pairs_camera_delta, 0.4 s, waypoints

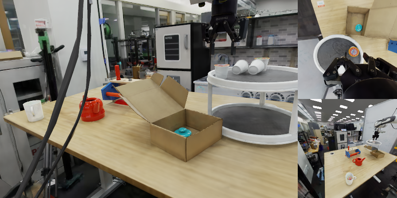R 235 -148 628, 6 96 28, -71 -16 69, 67. Camera 326, -8 -95 -30

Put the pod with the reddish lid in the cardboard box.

position x=+3 y=+42 z=+14 rotation rx=+0.9 ry=-0.2 rz=-0.8 grip=-1
